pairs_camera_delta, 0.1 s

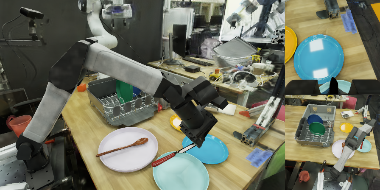R 185 166 536, 60 60 54, 38 38 -84, 14. Camera 487, -4 -90 -42

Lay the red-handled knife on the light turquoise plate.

position x=+27 y=+28 z=+7 rotation rx=+0.0 ry=-0.2 rz=-2.8 grip=-14
